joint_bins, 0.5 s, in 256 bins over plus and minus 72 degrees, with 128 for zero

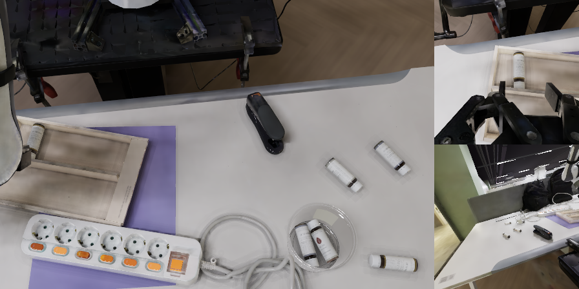R joints -10 39 -20 -111 3 113 -20, 373 -254 93, -58 13 -80, 23 97 0, 60. Camera 763 73 788, -45 6 -89, 14 99 0

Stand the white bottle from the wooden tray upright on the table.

126 134 130 118 131 144 127 172
